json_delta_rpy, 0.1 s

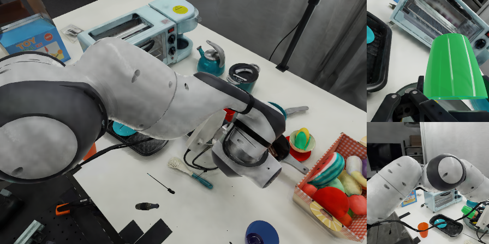R 664 43 105, 18 97 -18, 79 -3 61, 76. Camera 305 -293 688, 41 42 -81, 71 -70 0

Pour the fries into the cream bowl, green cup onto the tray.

{"arm": {"position": {"x": -0.1, "y": 0.3, "z": 0.3}, "rotation": {"roll": -0.1, "pitch": 0.2, "yaw": 0.1}, "grip": 0.40}}
